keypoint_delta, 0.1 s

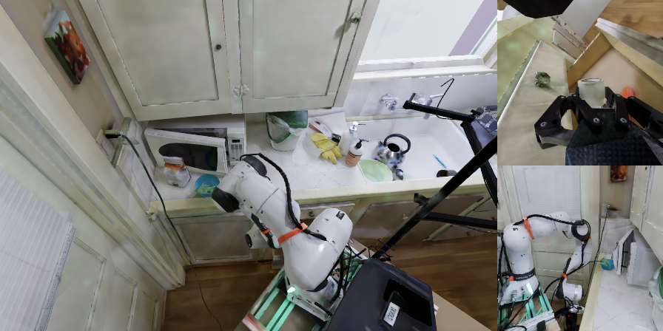R 295 1278 571, 86 39 32, -11 76 -64, 59. Camera 1051, 0 78 63, 100 0 0

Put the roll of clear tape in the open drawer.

R519526494501522468511460518
